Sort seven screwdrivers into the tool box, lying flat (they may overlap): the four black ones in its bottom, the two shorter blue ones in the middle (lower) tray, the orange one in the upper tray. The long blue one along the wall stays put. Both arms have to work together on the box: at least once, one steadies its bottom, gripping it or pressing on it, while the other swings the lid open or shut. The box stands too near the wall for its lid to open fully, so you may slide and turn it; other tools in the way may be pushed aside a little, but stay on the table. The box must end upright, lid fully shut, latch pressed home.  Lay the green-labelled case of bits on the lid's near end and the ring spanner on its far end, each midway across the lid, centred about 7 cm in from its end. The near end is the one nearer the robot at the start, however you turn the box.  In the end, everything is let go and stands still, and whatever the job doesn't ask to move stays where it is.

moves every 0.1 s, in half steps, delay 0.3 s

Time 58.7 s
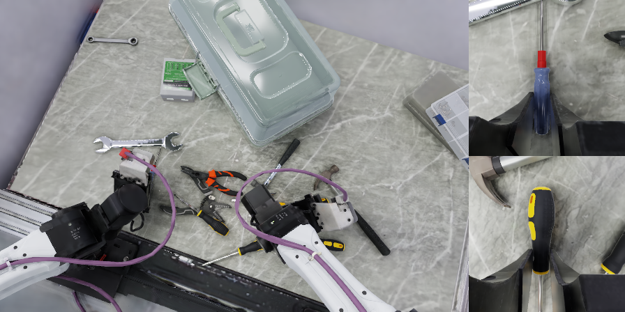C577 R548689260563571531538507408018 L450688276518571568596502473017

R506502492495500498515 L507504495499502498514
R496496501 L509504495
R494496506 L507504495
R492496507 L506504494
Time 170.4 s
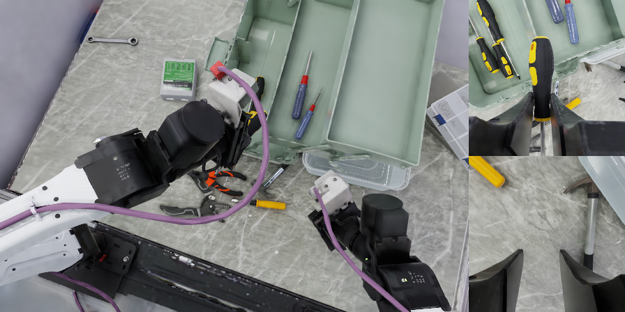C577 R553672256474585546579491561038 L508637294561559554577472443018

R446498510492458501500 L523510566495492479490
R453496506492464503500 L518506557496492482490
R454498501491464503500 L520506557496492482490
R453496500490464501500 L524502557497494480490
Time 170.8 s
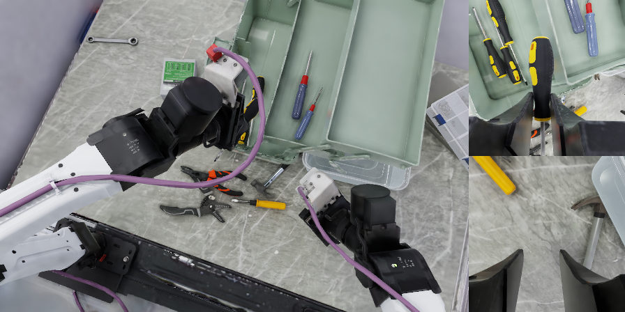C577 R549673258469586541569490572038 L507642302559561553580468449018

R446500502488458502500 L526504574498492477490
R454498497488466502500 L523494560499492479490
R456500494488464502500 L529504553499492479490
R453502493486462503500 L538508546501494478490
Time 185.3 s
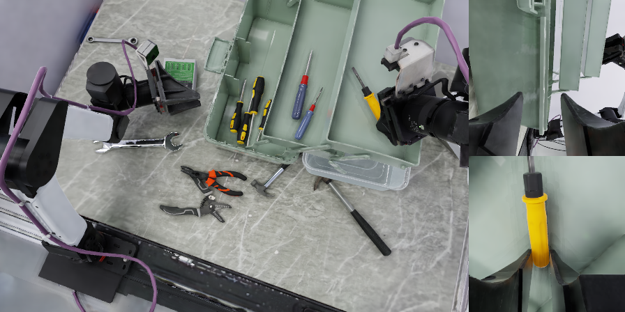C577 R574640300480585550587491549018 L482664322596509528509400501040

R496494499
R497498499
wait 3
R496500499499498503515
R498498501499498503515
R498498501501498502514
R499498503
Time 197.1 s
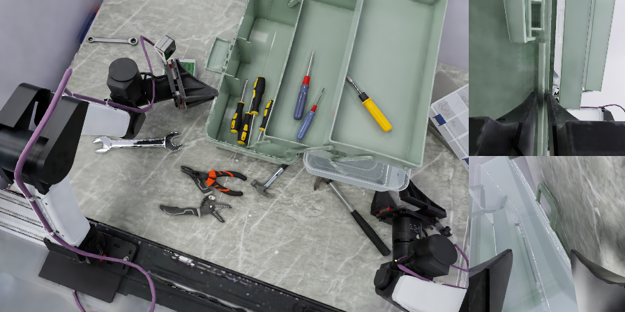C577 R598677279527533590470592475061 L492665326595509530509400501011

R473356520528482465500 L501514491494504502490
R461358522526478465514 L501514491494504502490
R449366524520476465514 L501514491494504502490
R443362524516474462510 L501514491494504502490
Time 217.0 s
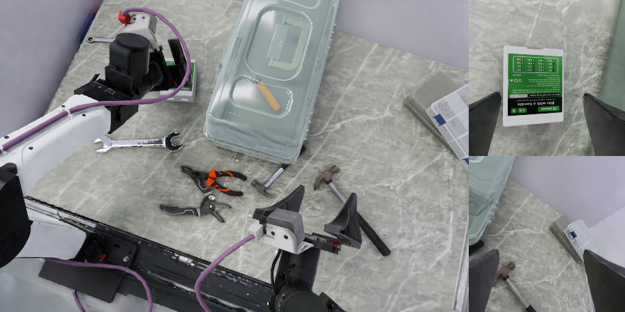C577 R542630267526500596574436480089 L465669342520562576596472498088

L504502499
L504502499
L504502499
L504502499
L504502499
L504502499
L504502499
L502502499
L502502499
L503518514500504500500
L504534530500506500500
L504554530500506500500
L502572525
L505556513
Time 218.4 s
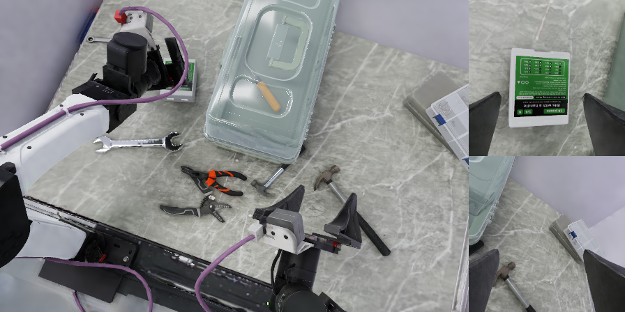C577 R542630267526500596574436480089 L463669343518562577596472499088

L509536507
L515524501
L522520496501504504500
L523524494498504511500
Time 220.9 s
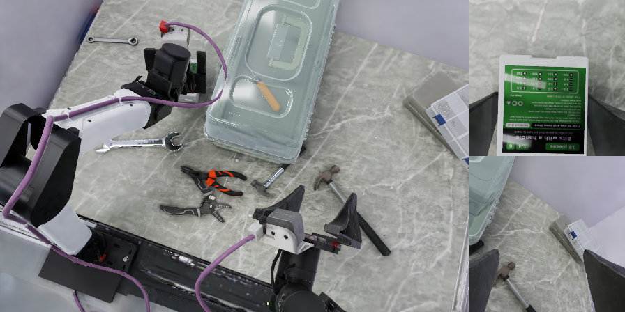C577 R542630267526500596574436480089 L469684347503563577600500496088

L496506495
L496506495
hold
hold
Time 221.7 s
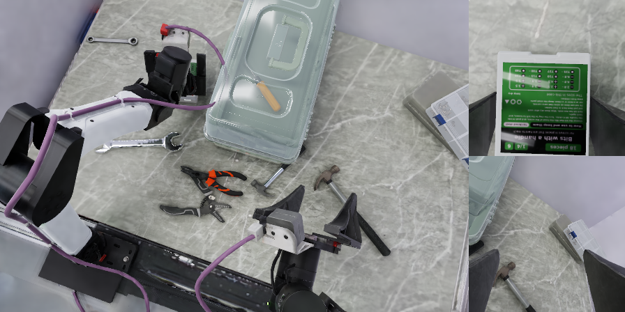C577 R542630267526500596574436480089 L468685347502564577600502497088

L502500499497500499460
L502500499499502498460
L504500499499502498460
L504500499499502498460
L504500499
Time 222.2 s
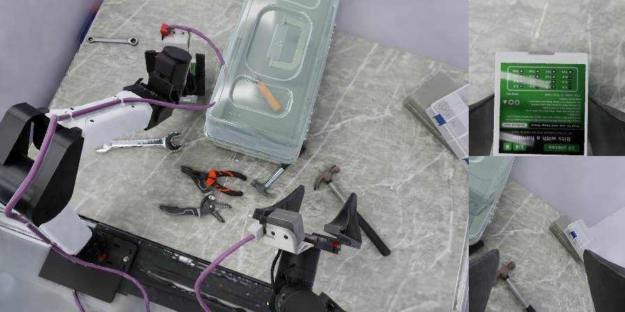C577 R542630267526500596574436480089 L468685347502564577600502497085

hold
L504454499
L503408497
L505366485
L510328481504504499490
L513342495513504493490
L521336488514506493490
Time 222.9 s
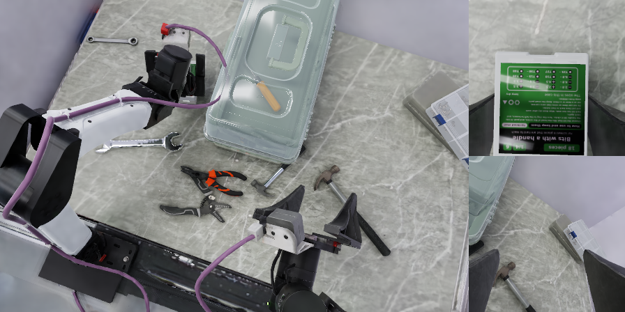C577 R542630267526500596574436480089 L468684345501567574600503496085

L520344474511506494490
L521338458507508495490
L518358472511506494490
L515346471514506491490
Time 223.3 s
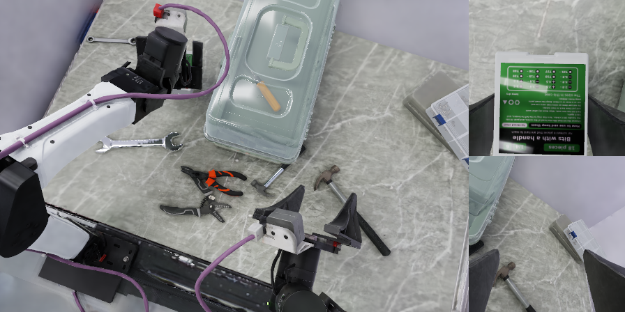C577 R542630267526500596574436480089 L469666342503567574600504493085

L523350464512506492490
L540342450511508494490
L535366462512506492490
L551374452514506491490
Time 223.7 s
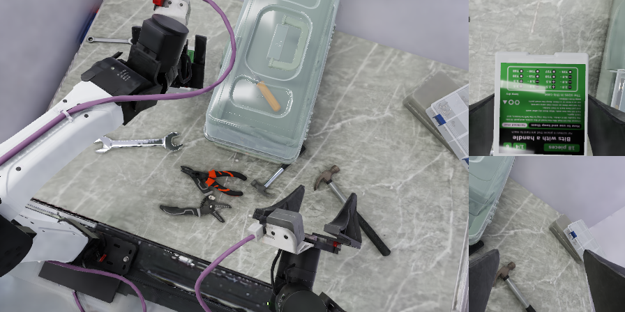C577 R542630267526500596574436480089 L472651336506568573599504488085

L556388448512502492490
L569404450511500494490
L580416457514500491490
L578444464511498494490
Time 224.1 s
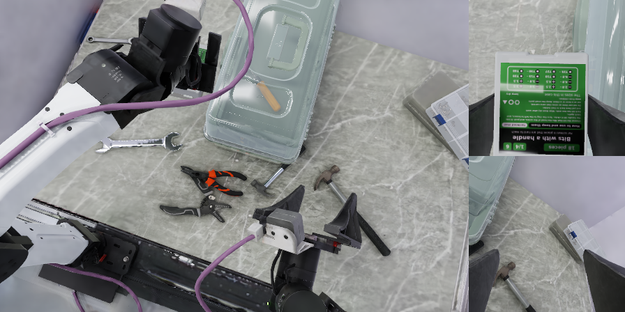C577 R542630267526500596574436480089 L480637328512569572598504480085

L545468484508492497490
L547470488508490497490
L552464490511490494490
L569456484514492491490
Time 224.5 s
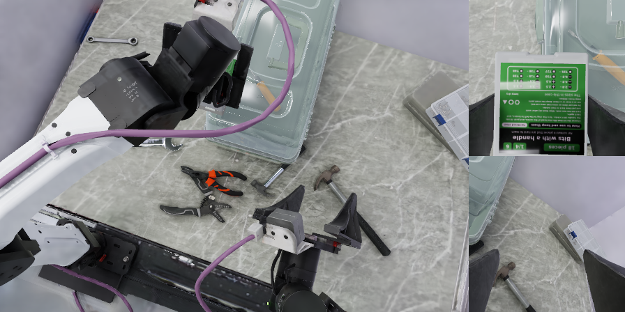C577 R542630267526500596574436480089 L494629318518568571596503472085

L559458488513494489490
L560464485513494489490
L560466489511494490490
L571464490513494489490
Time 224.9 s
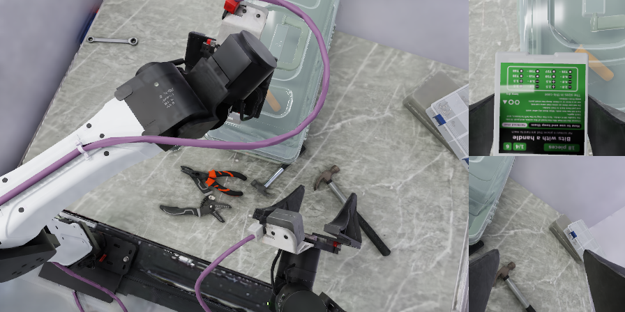C577 R542630267526500596574436480089 L503629314518569570596505471085

L556464495513492489490
L537490504511492490490
L516514520512490492490
L504516528514488491490
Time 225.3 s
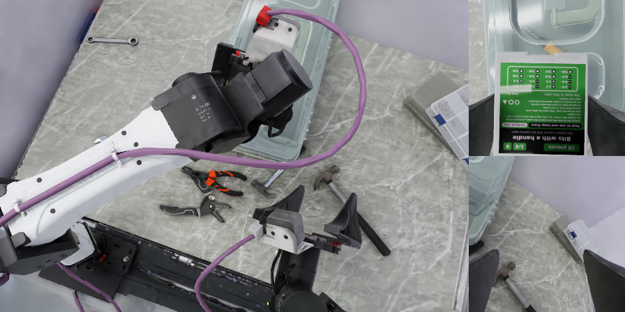C577 R542630267526500596574436480089 L513630310520569570595504469085

L502518531513488489490
L500500500500500500490
L500500500
hold
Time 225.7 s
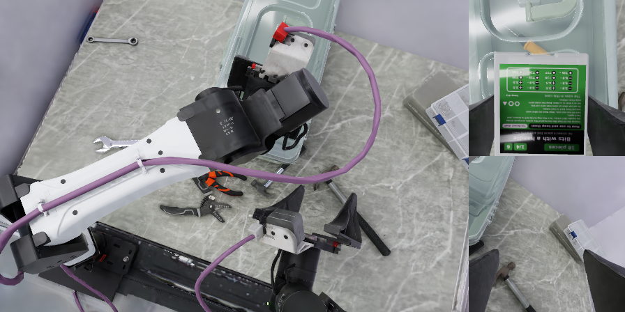C577 R542630267526500596574436480089 L518634308521568570595503468085

hold
hold
hold
L496492501502498499490
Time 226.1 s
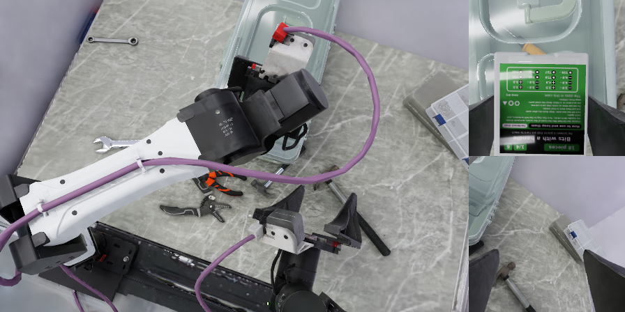C577 R542630267526500596574436480089 L518634309522567571595502468085

L495486504504496499490
L489484510506494498490
L486484515508492497490
L484484521509490497490
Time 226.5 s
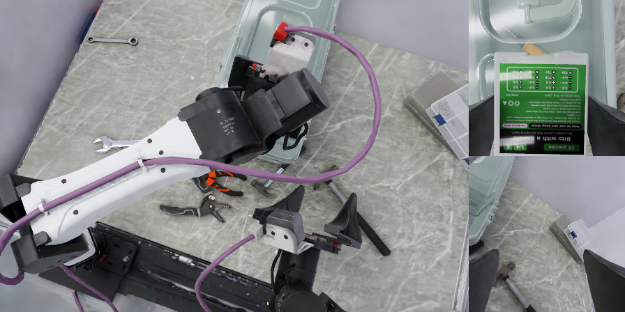C577 R542630267526500596574436480089 L518634309522568571595503468085

L482488521509490497490
L481492524509490497490
L481498524509492497490
L482504521508492497490
L479502520508492497490
L481502519506492500490
L481502519506492500490
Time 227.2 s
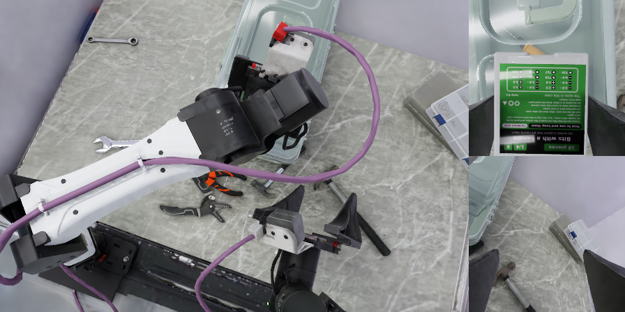C577 R542630267526500596574436480089 L518634309522567571595502469085

L481504519506492500490
L481504519506492500490
L481504519506492500490
L481504519504492501490
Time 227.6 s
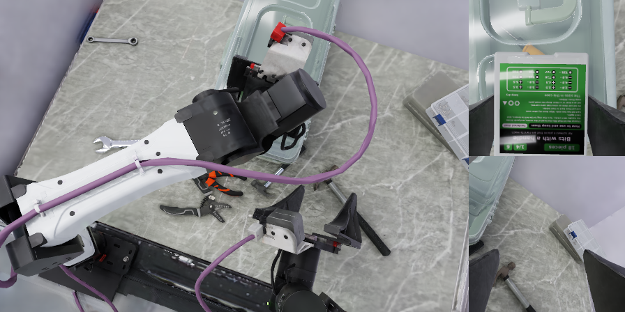C577 R542630267526500596574436480089 L518634309523566571595502468085

L483504519504492501490
L481502519504492501490
L483504519504492501490
L483492519504492501490
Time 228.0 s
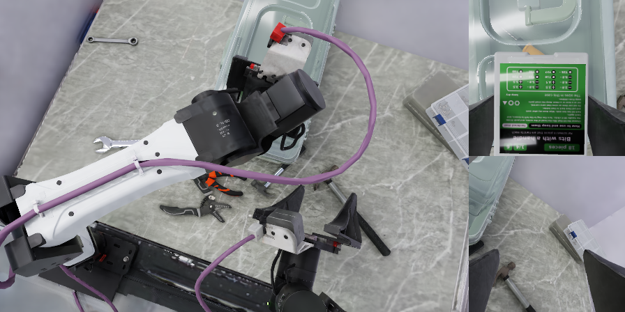C577 R542630267526500596574436480089 L518634309523566572595501468085

L484482516504492501490
L486472514504492501490
L488462513504494501490
L492462513506494498490
L496464514507494495490
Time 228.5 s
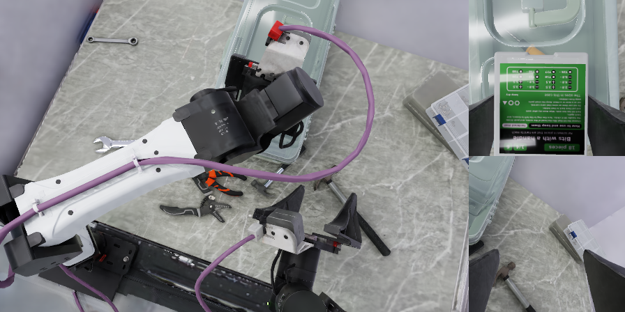C577 R542630267526500596574436480089 L517634310522566572595502469085

L500466513508494493490
L503466514508496493490
L505466515510494492490
L505466515509496490490
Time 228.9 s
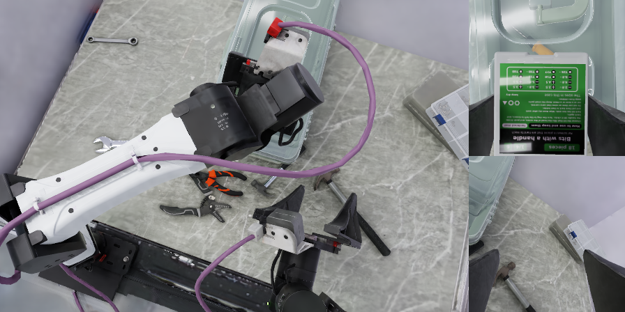C577 R542630267526500596574436480089 L515633310519568571595505470085

L505468515509496490490
L504474511508496493490
L505478509508496493490
L506480506506498494490
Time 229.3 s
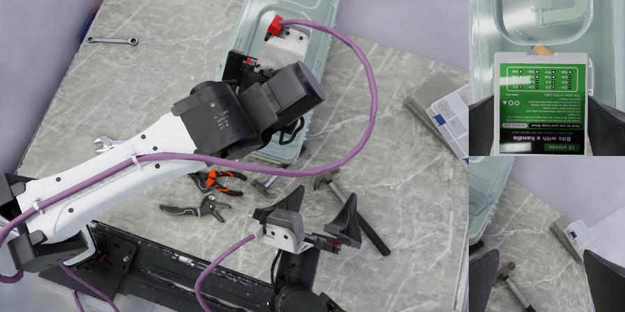C577 R542630267526500596574436480089 L515632310519568571595505470085

L505490502504500494490
L504494499
L504496499
L499498496
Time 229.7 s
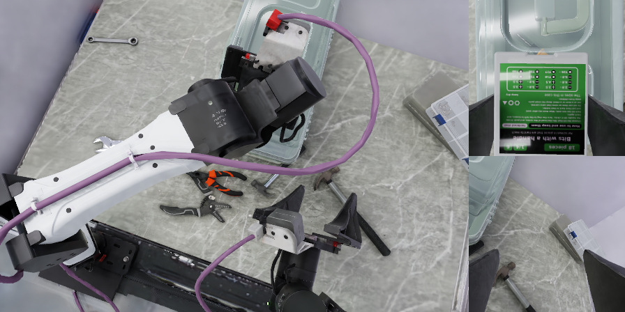C577 R542630267526500596574436480089 L515630312518565574596504472085

L496500495
L496502495
L495502493
L496500495
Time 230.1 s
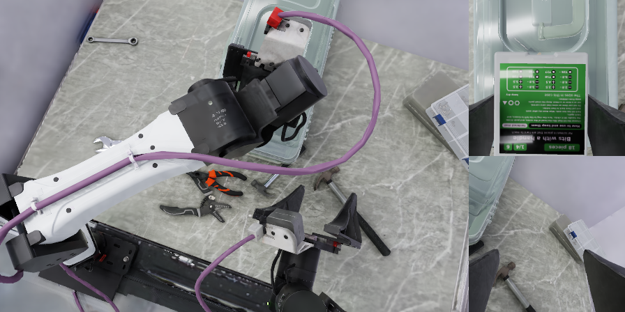C577 R542630267526500596574436480089 L516629312520564574596503472085

L496496495
L499494496
L499496496
hold
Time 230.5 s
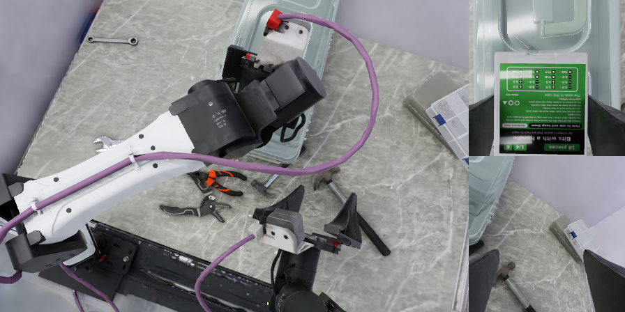C577 R542630267526500596574436480089 L516630312519564574596503472085

L501504497
L501506497
L502506499
L502514499
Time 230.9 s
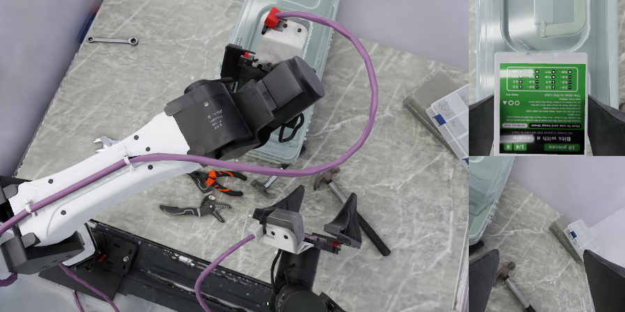C577 R542630267526500596574436480089 L516629312520564574596502472085

L502522499
L501528497
L504524499
L506516500501500496490
L507514502
L507514502
L507514502
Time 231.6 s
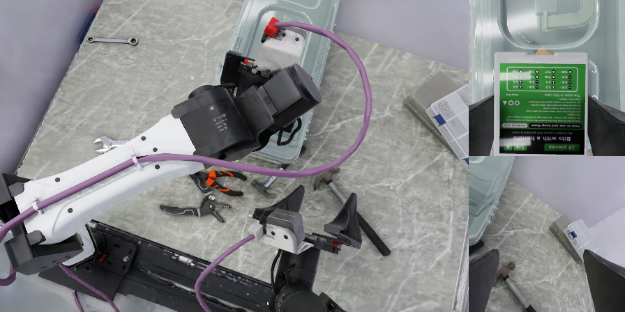C577 R542630267526500596574436480089 L515633311518565574596504472085

L507514502
L504514501
L504514501496500501514
L502514499496500501505
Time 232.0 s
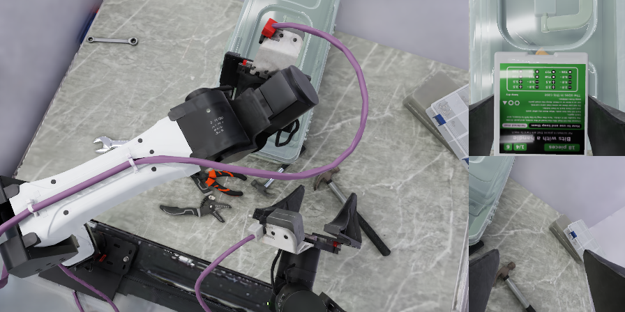C577 R542630267526500596574436480089 L515633312520564574596503472085

L502514499496500501505
L503514497
L501514497
L501512497
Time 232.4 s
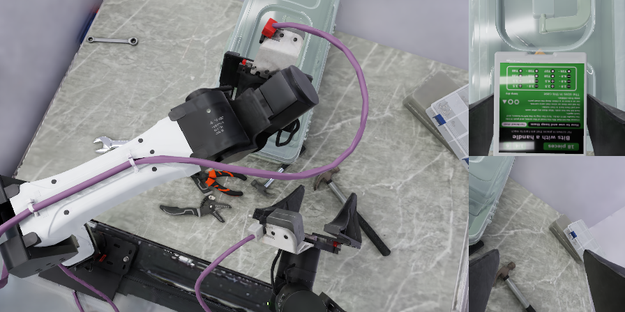C577 R542630267526500596574436480089 L516633312520564575596502472088

L502492499
L502472499
L500452500
L497434499
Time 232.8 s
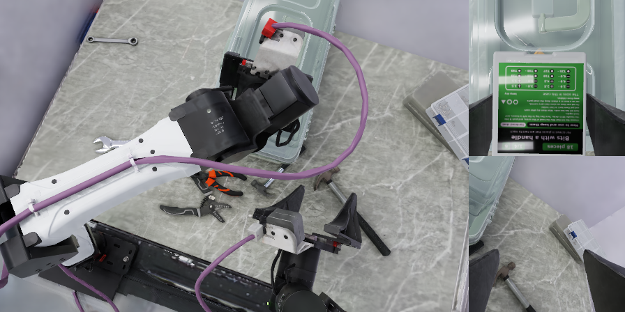C577 R542630267526500596574436480089 L516634312520564574596501472088

L480424486
L465424474
L465452474498500507500
L470470481498500507500
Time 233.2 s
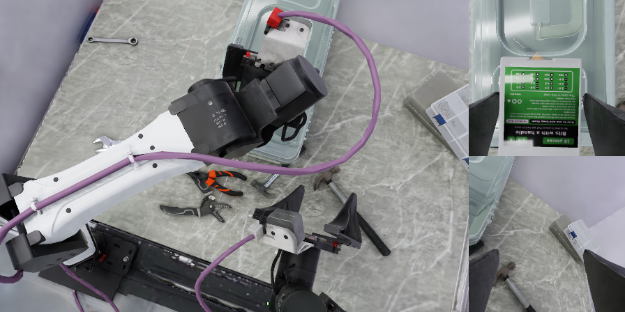C577 R542630267526500596574436480089 L517627312521564574596501472088

L477482489
L482480491
L487478494
L487476494
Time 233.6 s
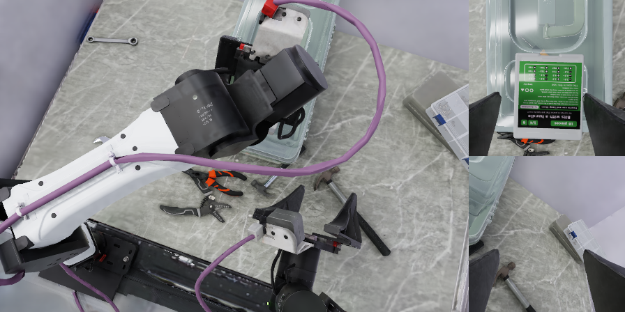C577 R542630267526500596574436480089 L514622311520565573596502472088

L490476495
L492476496
L493480498
L494484500
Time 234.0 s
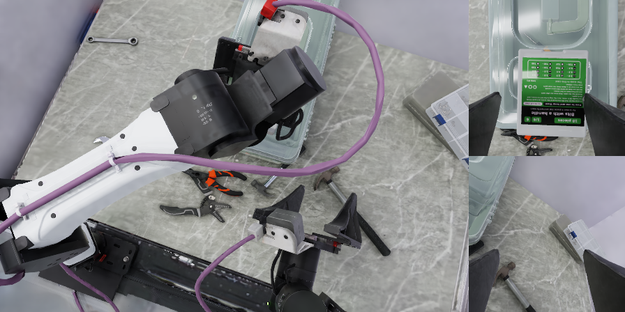C577 R542630267526500596574436480089 L513623310519566573596503472088

L496488501
L499496503
hold
L501504502
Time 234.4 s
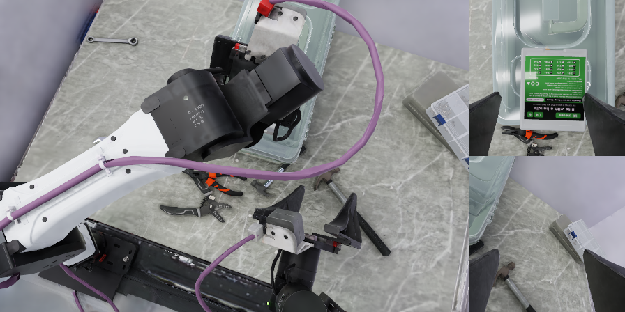C577 R542630267526500596574436480089 L512620309520565573596502472088

L501504502
L501506502
L501506502
L503506501
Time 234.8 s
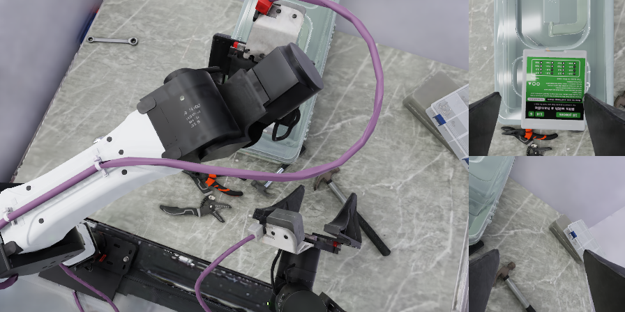C577 R542630267526500596574436480089 L512619309520564574596502473088

L503506501
L503506501
L503506501
L503504501
L503504501
L503504501
L503504501
L474504511
L446504521
L419502529
L426486526
L430472529503504490500
L437474525503508490500
L428490525500510494500
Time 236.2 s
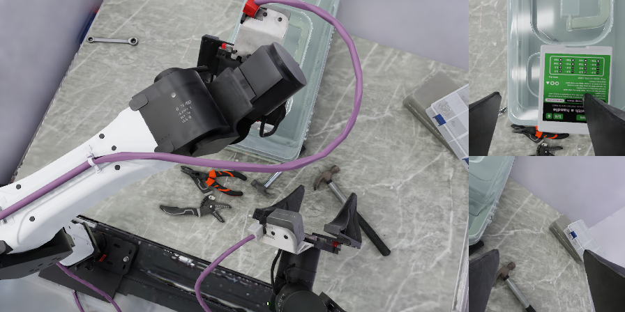C577 R542630267526500596574436480089 L504623312515566573596506474088

L442496523499508496500
L445498526500510494500
L447502525500512494500
L434510530500512494500
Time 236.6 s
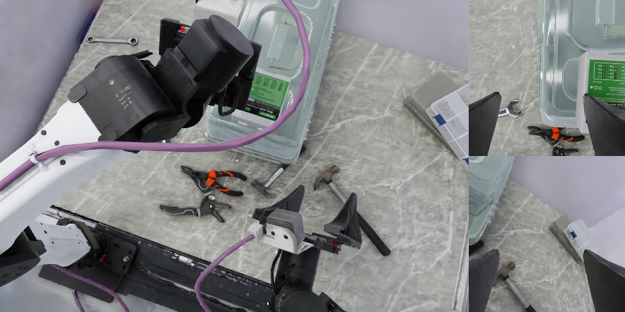C577 R542630267526500596574436480089 L492620316515565574597504476088

L446502528502510495500
L457512528506514492500
L466524531509520490500
L458544538509522490500
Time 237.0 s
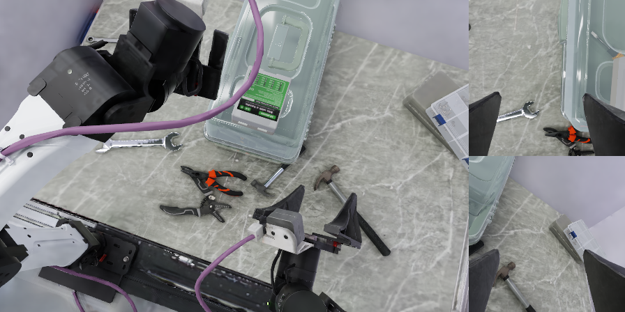C577 R542630267526500596574436480089 L480622321515566573597504477088

L467528537509518490500
L474522541513520489500
L481520543516522486500
L471534544516524486500
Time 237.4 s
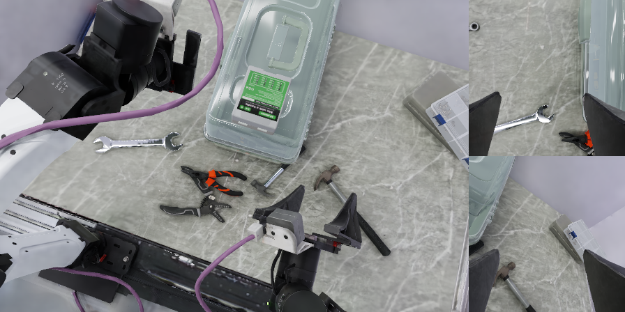C577 R542630267526500596574436480089 L470628325516566573597504475088

L474524539513520489500
L477522542515522488500
L481520543519524487500
L470536547517524488500
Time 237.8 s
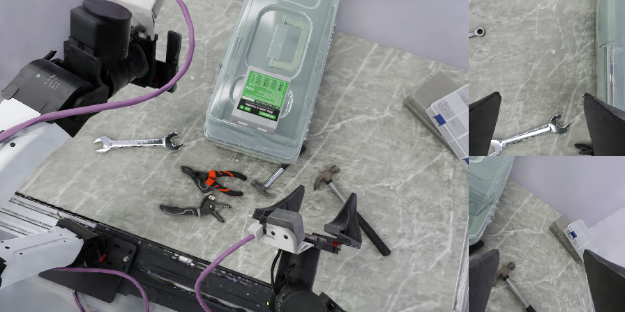C577 R542630267526500596574436480089 L463636330520564574596503472088

L474526539516520490500
L479522542518522490500
L482526545519526489500
L471546549516526490500
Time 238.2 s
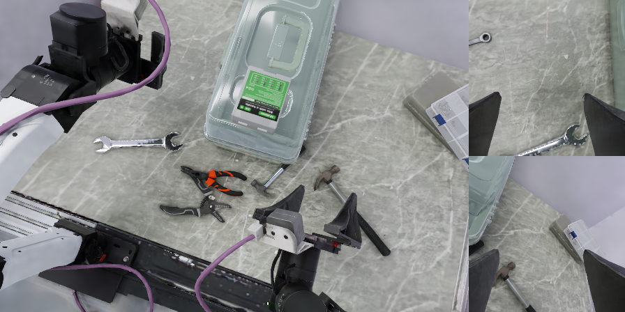C577 R542630267526500596574436480089 L455643336524562575595501468088

L474544541512522492500
L478544540512524492500
L480540541516526490500
L469546545516526490500
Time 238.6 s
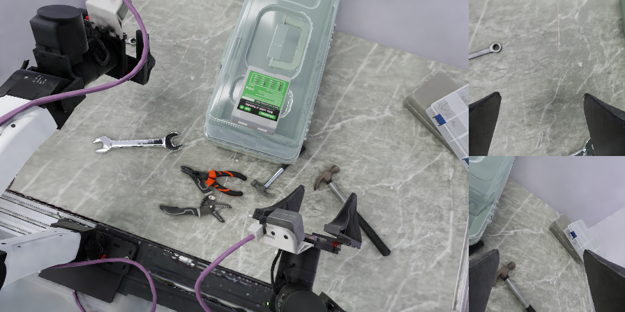C577 R542630267526500596574436480089 L448648341529557577593500465088

L473540537514522493500
L474542535514524493500
L477538536516526492500
L467544544518526491500
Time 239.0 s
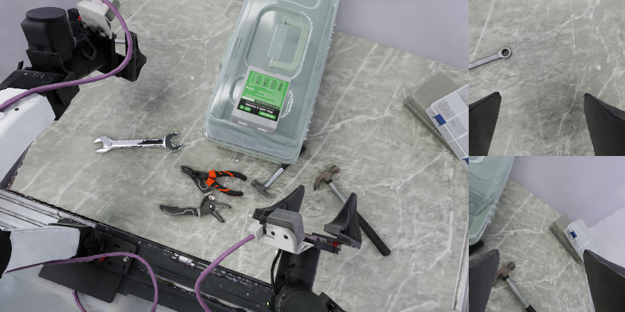C577 R542630267526500596574436480089 L441656347533555577592499461088

L472540533514522493500
L473540533514524493500
L476534534518526491500
L470536540518526491500
